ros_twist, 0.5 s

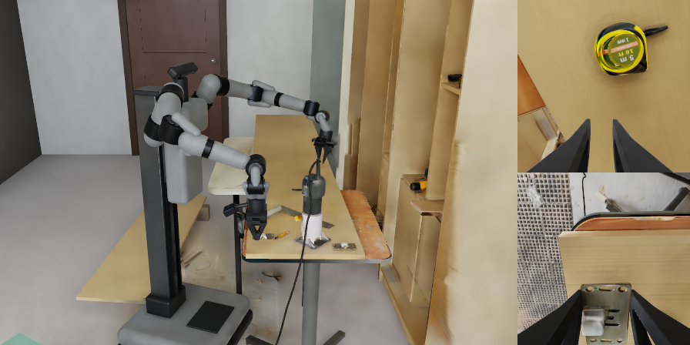R 414 -306 49, 1 0 -100, -31 95 0, 37. L 488 313 121, -9 -18 -98, -100 2 9, 18. Camera 908 -1659 795, -32 88 -34, 94 34 0

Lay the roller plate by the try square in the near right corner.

right_twist: {linear: {x: 0.003, y: -0.007, z: -0.051}, angular: {x: -0.01, y: 0.02, z: 0.04}}
right_gripper: {position: 0.000}
left_twist: {linear: {x: 0.000, y: 0.000, z: 0.000}, angular: {x: 0.00, y: 0.00, z: 0.00}}
left_gripper: {position: 0.018}
